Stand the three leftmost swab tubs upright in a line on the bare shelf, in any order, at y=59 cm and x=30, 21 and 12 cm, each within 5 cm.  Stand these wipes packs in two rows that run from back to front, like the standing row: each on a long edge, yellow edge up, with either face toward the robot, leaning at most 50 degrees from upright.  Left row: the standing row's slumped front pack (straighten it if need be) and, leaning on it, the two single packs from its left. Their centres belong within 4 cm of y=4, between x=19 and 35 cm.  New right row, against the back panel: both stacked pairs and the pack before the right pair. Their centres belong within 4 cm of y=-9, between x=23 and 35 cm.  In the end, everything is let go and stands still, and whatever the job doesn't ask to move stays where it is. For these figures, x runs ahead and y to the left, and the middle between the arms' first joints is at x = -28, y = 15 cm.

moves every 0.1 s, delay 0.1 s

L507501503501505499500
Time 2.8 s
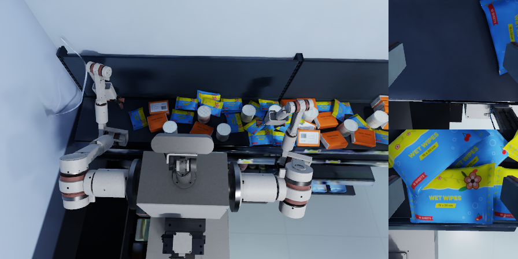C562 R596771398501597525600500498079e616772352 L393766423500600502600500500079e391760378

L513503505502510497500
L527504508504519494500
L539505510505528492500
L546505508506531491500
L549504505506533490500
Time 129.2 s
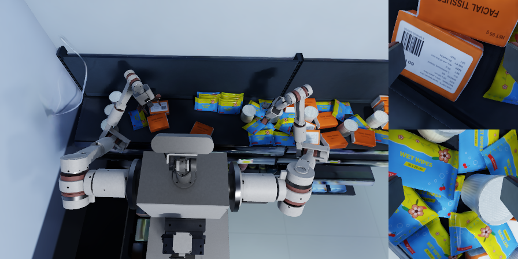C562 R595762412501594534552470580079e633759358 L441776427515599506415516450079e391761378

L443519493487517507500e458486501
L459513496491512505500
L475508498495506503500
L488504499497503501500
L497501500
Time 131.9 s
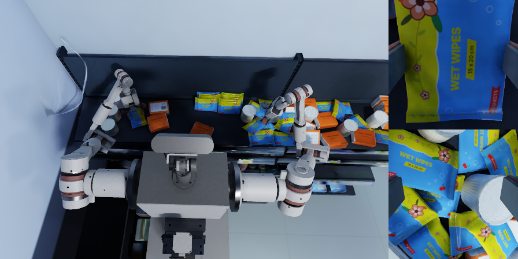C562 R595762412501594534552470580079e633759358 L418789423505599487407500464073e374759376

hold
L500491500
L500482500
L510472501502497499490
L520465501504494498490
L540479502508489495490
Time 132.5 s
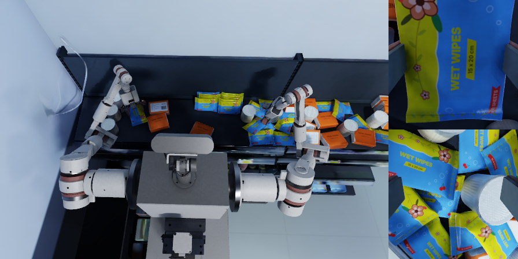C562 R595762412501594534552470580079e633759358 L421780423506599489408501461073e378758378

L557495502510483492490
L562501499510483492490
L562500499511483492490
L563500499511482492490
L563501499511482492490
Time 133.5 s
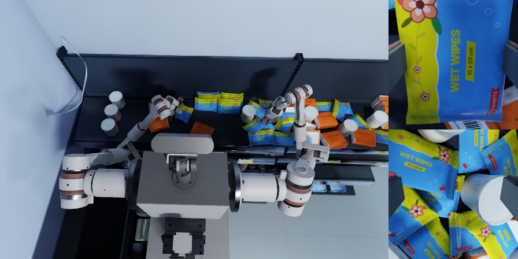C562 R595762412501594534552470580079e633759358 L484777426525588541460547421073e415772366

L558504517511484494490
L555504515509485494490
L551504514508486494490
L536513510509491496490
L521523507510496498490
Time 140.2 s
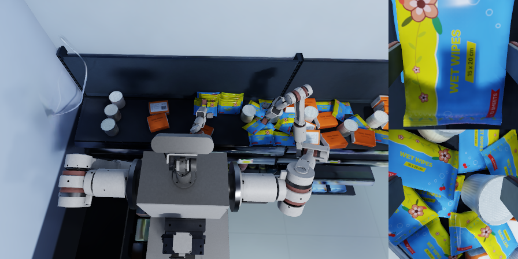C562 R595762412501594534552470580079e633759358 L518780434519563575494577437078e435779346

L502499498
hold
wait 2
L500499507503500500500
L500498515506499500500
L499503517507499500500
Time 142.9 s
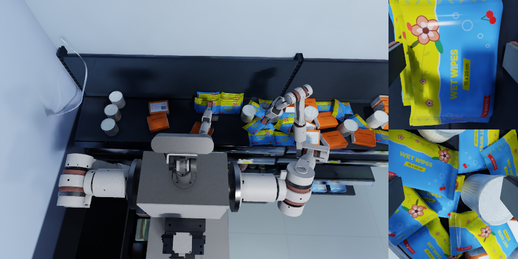C562 R595762412501594534552470580079e633759358 L525784437519551584495586449078e437781340

hold
L499492500496500499500
L499484499493500499500
L497475494491500500500
L494468490489500500500
L485463483489499499500
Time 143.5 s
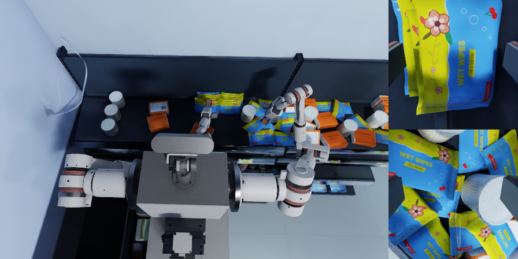C562 R595762412501594534552470580079e633759358 L523778434518563576496578437078e440776346

L476464474488498500500
L463472479486498500500
L452478488485499500500
L446486495485499499500e482490523
L444492500486500499500e473491526
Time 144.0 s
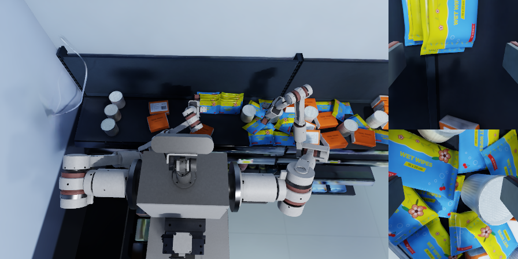C562 R595762412501594534552470580079e633759358 L504764423516581556497557418078e440766362

L444494503488500500500
L448494502488499500500
L464496501491499500500e476490519
L478497502495500499500e473491520
L487498503
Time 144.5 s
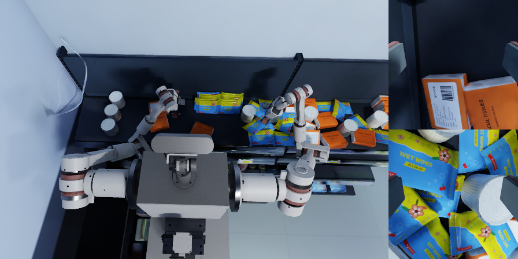C562 R595762412501594534552470580079e633759358 L479762424516592537497538407078e429762372

L497499502
hold
hold
hold
hold
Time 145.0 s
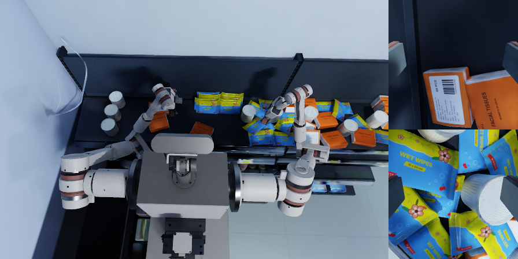C562 R595762412501594534552470580079e633759358 L477762425516592536497537407078e425762374

hold
hold
hold
hold
hold
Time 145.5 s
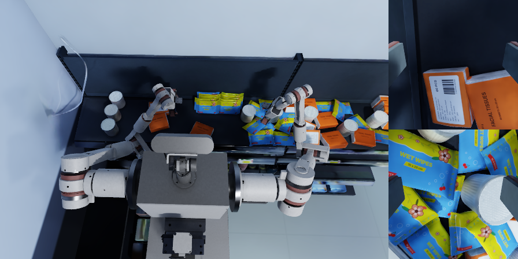C562 R595762412501594534552470580079e633759358 L477762425516592536497537407078e425762374

hold
hold
hold
hold
hold
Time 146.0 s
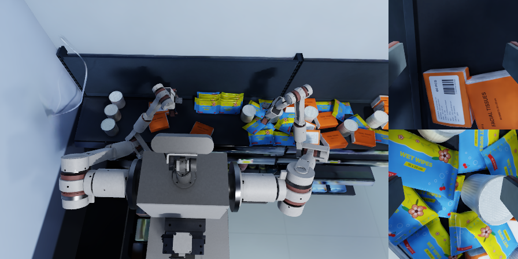C562 R595762412501594534552470580079e633759358 L477762425516592536497537407078e425762374

done
